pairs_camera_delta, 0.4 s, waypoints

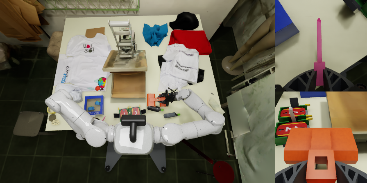R 191 73 1232, -80 18 57, 3 -94 33, 32. L -336 294 1224, 19 3 98, 86 47 -18, 13. Camera 1343, -1 -32 -95

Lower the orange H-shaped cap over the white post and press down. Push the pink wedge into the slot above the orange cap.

R: position x=-13 y=-1 z=-12 rotation rx=+0.8 ry=+0.2 rz=-0.3 grip=-32 | L: position x=+0 y=+0 z=+0 grip=-13
